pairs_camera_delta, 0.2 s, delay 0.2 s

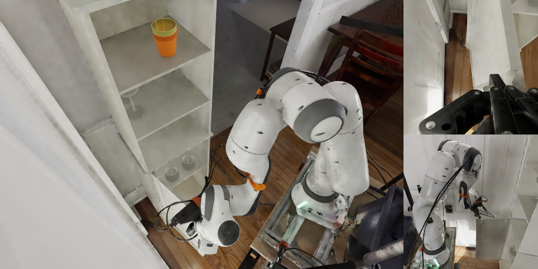R -29 355 1015, -31 23 92, 74 -55 39, 0. Camera 1385, 0 -59 -81

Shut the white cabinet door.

position x=+31 y=-26 z=+34 rotation rx=-0.8 ry=-0.3 rz=+0.3
